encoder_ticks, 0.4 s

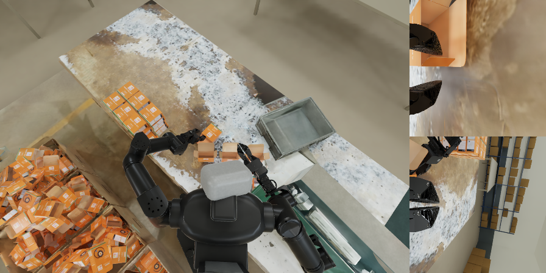R joints 47 -34 0 -155 -11 13 3, 352 -111 324, 86 50 -10, 51 -85 17, 3. L joints -78 39 -122 -84 -92 -4 -11, 540 106 20, 51 -42 -75, 65 76 1, 43. Camera -9 51 1334, 37 2 -93, 4 -100 -1
2577,1661,2049,285,1926,2190,2079,3,1158,2496,665,1093,1004,1999,1923,43

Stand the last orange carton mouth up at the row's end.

2577,1661,2049,285,1926,2190,2079,3,1158,2494,667,1092,1007,1999,1923,42
